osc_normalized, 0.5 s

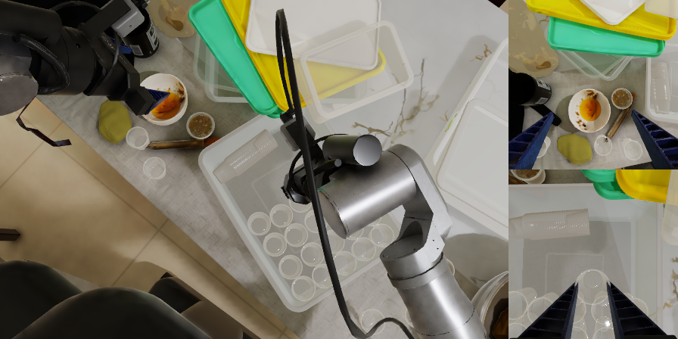R 379 8 70, 15 38 -91, 93 -37 0, 39. L 345 312 178, 55 -16 -82, -27 -96 1, 103. Camera 186 -15 821, 19 13 -97, 57 -82 0

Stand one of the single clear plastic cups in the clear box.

[-0.002, -0.001, -0.103, 0.000, 0.000, 0.000, 0.26, 0.000, 0.000, 0.000, 0.000, 0.000, 0.000, -1.00]
